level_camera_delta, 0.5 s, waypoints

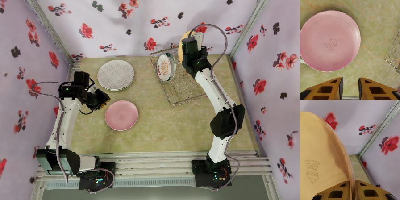R 250 653 639, 50 35 79, 85 -39 -36, 5. L -233 767 399, 37 88 30, 71 -48 52, 18. Camera 982, -1 88 47, 100 2 0

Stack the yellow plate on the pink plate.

R505495445498502534495 L560450520504491501501
